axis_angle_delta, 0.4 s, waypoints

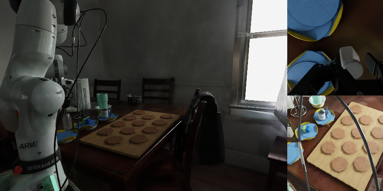R 243 476 128, -2 0 -100, -36 93 1, 50. Camera -123 -622 437, 69 69 -21, 70 -71 -4

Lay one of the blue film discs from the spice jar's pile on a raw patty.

position: -7.0 -6.8 -1.3; rotation: 0.00 -0.02 1.00 38.8; gripper: 4.2
